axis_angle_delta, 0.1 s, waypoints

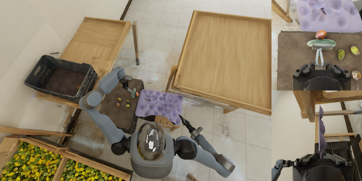R 303 -290 223, 77 63 11, 4 13 -99, 5. L 518 237 425, -2 -5 -100, -98 20 1, 26. Camera -1 -1 1552, 40 12 -91, 5 -99 -11

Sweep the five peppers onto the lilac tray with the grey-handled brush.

right position: 0.0 0.0 0.0; rotation: 0.18 0.70 -0.70 0.7; gripper: 0.1
left position: -1.8 -7.7 1.4; rotation: -0.54 -0.04 -0.84 0.9; gripper: 0.0
